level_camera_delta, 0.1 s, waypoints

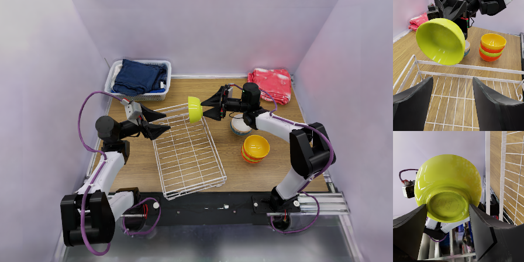R 35 617 460, -97 10 21, 8 99 -10, 58. L -119 592 380, 93 -8 37, 37 -6 -93, 56. Camera 855, 0 87 49, 100 0 0

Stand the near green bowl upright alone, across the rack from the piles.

R501476499509497505488 L534498508504513501501
